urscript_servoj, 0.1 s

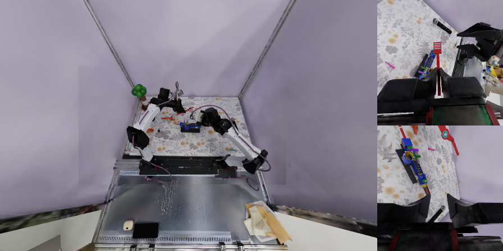R joints 39 71 74 -41 7 -46, 296 -119 274, 69 41 -60, 72 -29 63, 50. L joints -21 102 102 -44 51 4, 352 33 287, 14 -89 -43, -80 -36 47, 7. Camera -175 -4 972, 50 0 -87, 1 -100 0
servoj([0.6849, 1.2346, 1.2866, -0.7195, 0.1160, -0.8089]) # right
rq_move(111) # right
servoj([-0.3679, 1.7754, 1.7794, -0.7594, 0.8987, 0.0742]) # left
rq_move(234) # left

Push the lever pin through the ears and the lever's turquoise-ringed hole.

servoj([0.6718, 1.2228, 1.2748, -0.8208, 0.1895, -0.5497]) # right
rq_move(110) # right
rq_move(255) # left
